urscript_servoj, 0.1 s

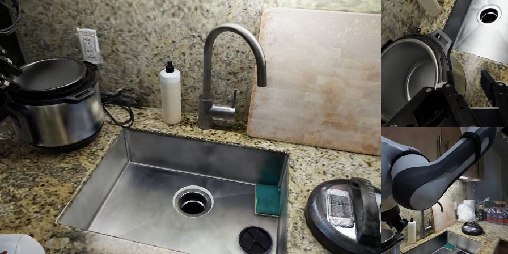R joints 34 -9 13 -132 -49 121 -38, 452 281 439, 53 -39 -76, -82 -46 -34, 40. Camera -55 -287 787, 77 25 -59, 31 -95 0
servoj([0.5966, -0.1516, 0.2215, -2.2955, -0.8568, 2.1206, -0.6632])
rq_move(140)

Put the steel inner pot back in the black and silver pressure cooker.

servoj([0.5943, -0.1429, 0.2234, -2.2887, -0.8572, 2.1247, -0.6621])
